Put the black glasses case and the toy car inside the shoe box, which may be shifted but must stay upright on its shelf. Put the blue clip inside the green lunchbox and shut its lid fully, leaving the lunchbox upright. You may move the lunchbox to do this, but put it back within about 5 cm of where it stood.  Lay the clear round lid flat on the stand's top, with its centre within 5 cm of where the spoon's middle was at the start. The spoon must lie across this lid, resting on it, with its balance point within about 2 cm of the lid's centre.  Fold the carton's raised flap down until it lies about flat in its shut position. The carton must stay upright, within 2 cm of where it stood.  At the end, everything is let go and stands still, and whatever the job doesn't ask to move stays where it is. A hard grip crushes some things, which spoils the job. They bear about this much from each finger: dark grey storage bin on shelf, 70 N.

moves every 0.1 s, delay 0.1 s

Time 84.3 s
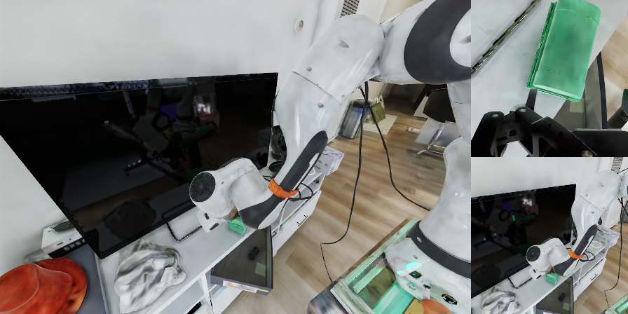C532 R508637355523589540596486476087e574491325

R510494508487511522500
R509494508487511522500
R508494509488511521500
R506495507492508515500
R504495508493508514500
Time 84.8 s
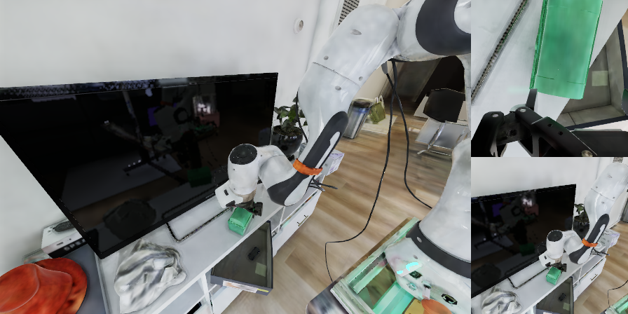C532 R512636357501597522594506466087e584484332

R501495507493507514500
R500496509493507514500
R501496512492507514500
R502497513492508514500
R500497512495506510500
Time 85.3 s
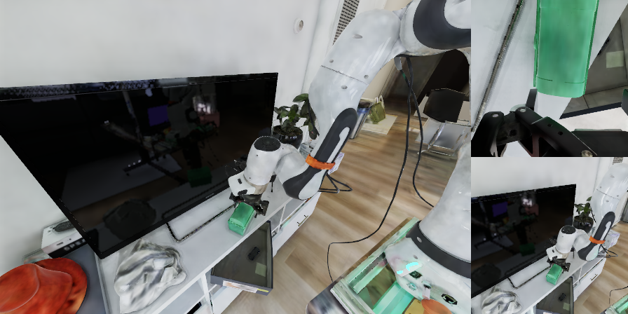C532 R514635359485598512589519458087e588482336

R499498509497504506500
R496498506500502502500
R493497505
R493497506
R493497506
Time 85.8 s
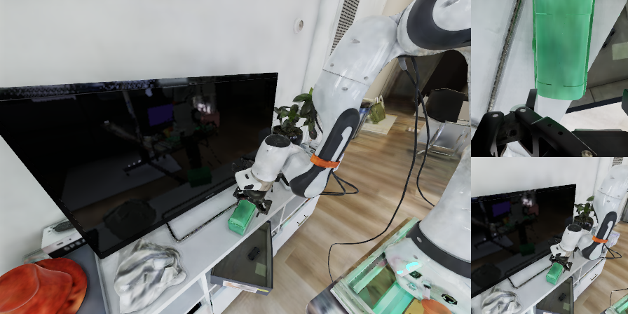C532 R515635359481598510587522455087e590482339

R493498505
R494500505
R495501504
R497502503
R499503502
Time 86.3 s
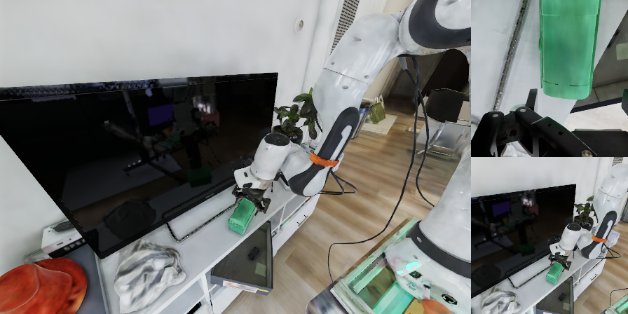C532 R514634361480597511586523454087e590482339

R500503501
R500504500
R500503500
R500503500
R500503500
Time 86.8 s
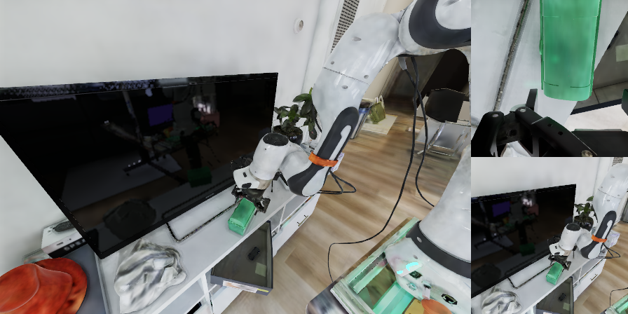C532 R514634361481598511586522454087e590482339

R500502500
hold
hold
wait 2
R498509503
R495518506500499501500
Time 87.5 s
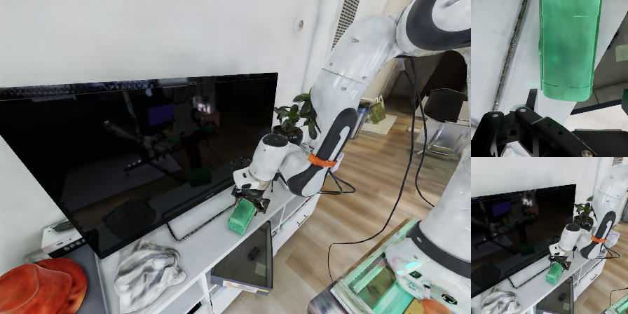C532 R514635361481598511586522454087e588484339

R492529508
R489536508
R488539506
R487539505
R487538504
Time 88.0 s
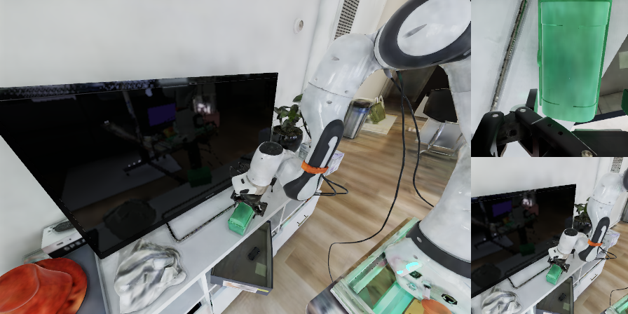C532 R512647364482598511587521455087e581492341

R487536503
R487534503
R488531503
R490522502
R492512502
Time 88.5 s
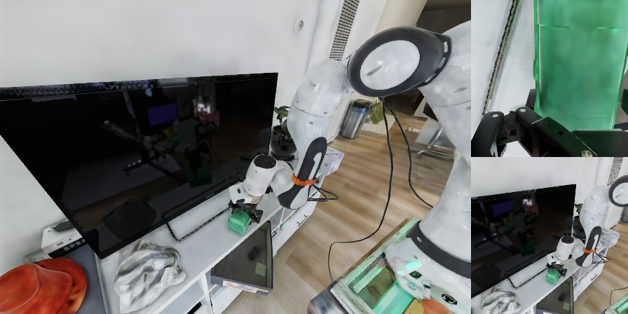C532 R510658365482598511587521455087e575500342

R494505501
R497502500
R499502499
R499501499
R499500499499499501460
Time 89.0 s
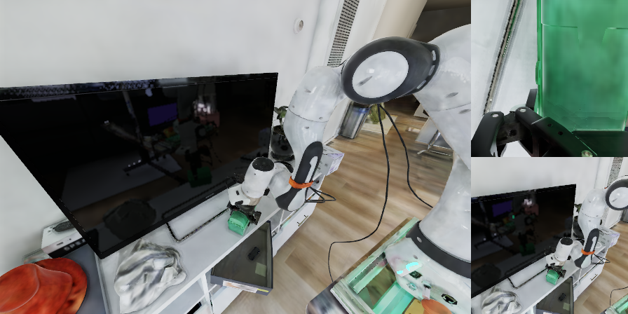C532 R509659365481598511587522455087e573503342

R499500499499499501460
R499500500499499500460
R500500500499499500460
R500500500499499500460e501500502
R500500500500499500460e501500501
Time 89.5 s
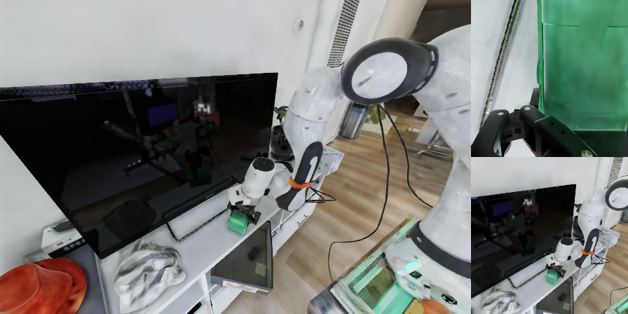C532 R508659365480597511587522455081e573503343

hold
hold
hold
hold
R500491500
R500482500
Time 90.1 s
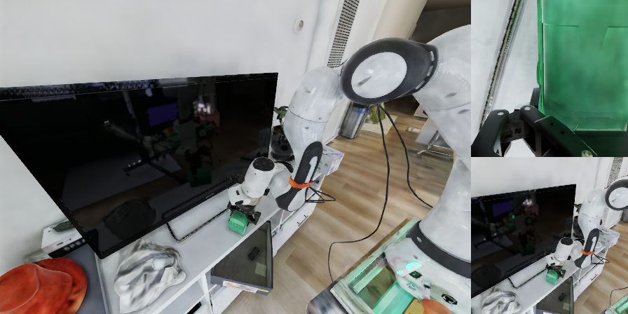C532 R508659365480597510587522456081e574503343

R495476512501504501490
R491471525503507502490
R488475538504511502490
R485481544505515502490
R488488534503513501490
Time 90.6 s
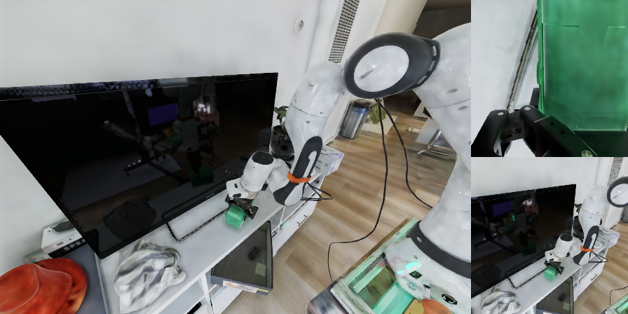C532 R503653375477596514582527449081e576502345

R486492534503514502490
R484496537503515502490
R487499532503513502490
R485501535504514502490
R483502536504515502490
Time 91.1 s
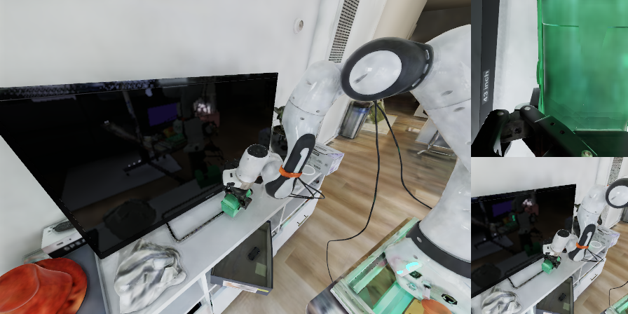C532 R499651386475595519574531441081e575504347

R483501531503513502490
R483501529503512502490
R484501526503512502490
R486502525503511501490
R489501520503510500490
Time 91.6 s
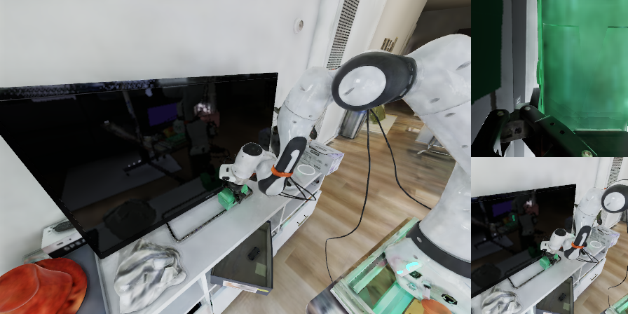C532 R495652396474593525565536433081e573508348

R491504514503508500490
R493506510502506500490
R494507507502505499490
R495505506502504499490
R496505505502504499490
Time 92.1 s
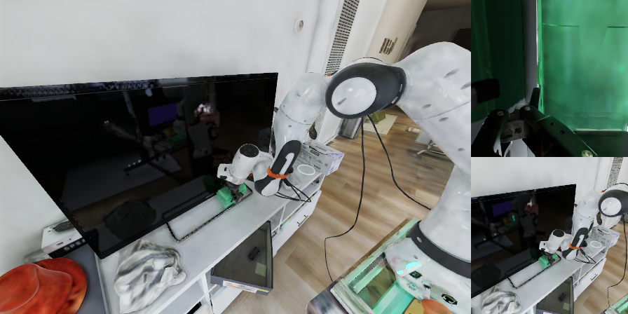C532 R493655400475593526562537431081e572512348

R496505504502504499490
R496506503502503500490
R496505502502503500490
R496503502501503500490
R496500502501503500490
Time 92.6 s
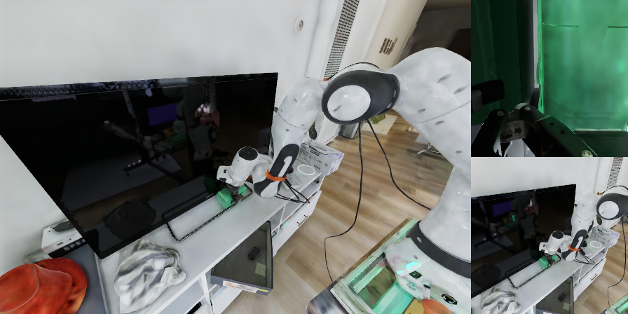C532 R493658400476593527562537430081e570514348

R497498502501503500490
R497498501501503500490
R497498501501503500490
R497498501501503500490
R498498501
R498499501
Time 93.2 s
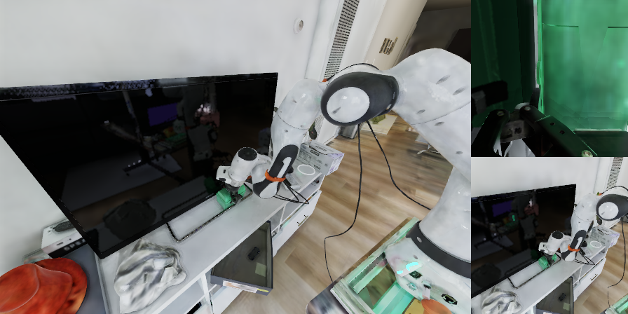C532 R492658400476593528561537430081e570515347

hold
hold
R502500501
R502500501
hold
